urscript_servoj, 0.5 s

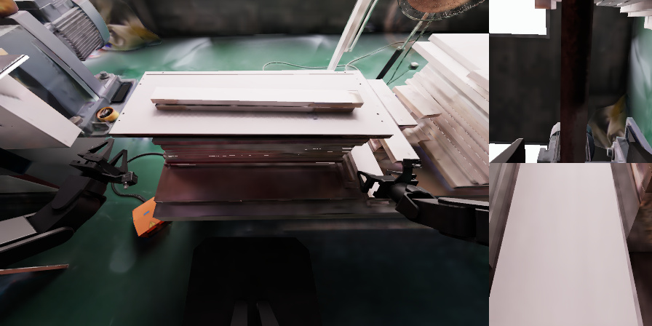R joints -41 73 100 -102 -93 -28 -29, 466 -421 98, 86 1 -51, 1 -100 0, 98. L joints 8 -75 -63 97 -33 49 -24, 487 403 224, 99 -14 1, 0 0 -100, 52. Torso joints 120. Base. Camera 222 26 588, 51 1 -86, 1 -100 -1
servoj([-0.7096, 1.2824, 1.7467, -1.7852, -1.6158, -0.4916, -0.5126]) # right
rq_move(4) # right
servoj([0.1323, -1.3047, -1.0936, 1.6977, -0.5739, 0.8526, -0.4233]) # left
rq_move(123) # left
set_torso([0.120])
set_base([0.000, 0.000, 0.0000])

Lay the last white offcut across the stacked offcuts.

servoj([-0.6638, 1.2703, 1.6857, -1.7637, -1.6015, -0.4861, -0.5007]) # right
rq_move(104) # right
set_base([0.000, 0.000, 0.0006])
